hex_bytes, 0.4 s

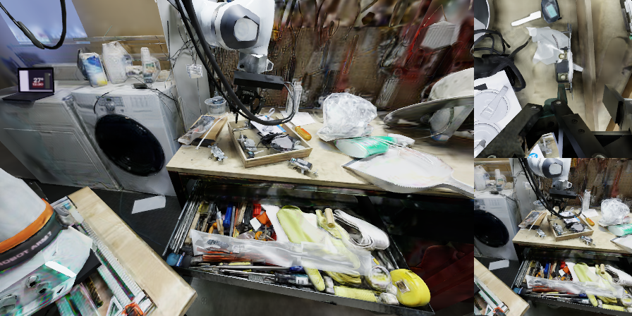R 16 271 597, -14 99 -2, -99 -15 -7, 43. Camera 372, -1 60 80, 100 2 0

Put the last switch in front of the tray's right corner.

83675798683682E70A95E
